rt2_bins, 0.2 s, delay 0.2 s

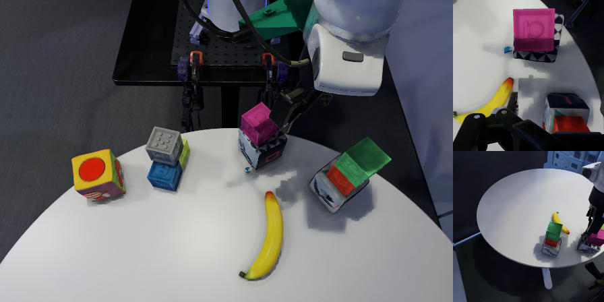R 393 106 198, -2 -3 -100, -61 79 -1, 88. Camera 673 -19 615, -45 -1 -89, -2 100 0

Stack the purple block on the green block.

0 122 118 121 127 128 129 0
